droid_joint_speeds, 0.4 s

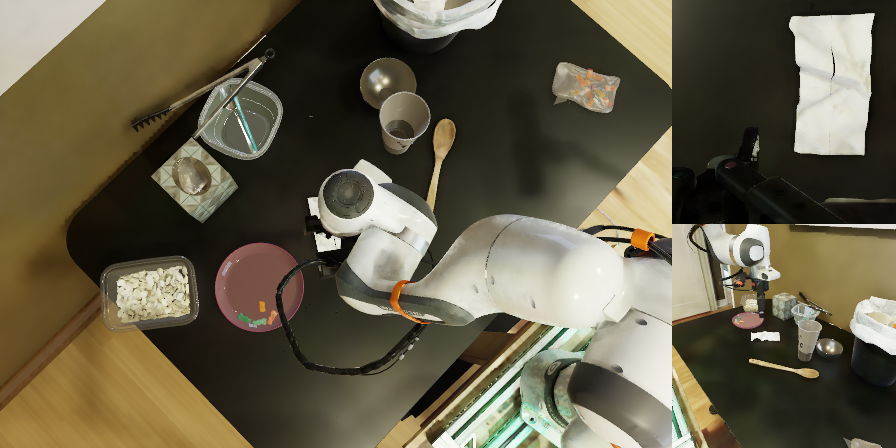R joints -2 14 13 -135 -9 150 52, 504 103 156, 2 -1 -100, 56 83 0, 88. Camera 386 238 1326, 11 -11 -99, -67 -74 0

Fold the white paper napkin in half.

[0.02, 0.01, -0.02, 0.00, 0.01, 0.01, -0.01, 0.00]
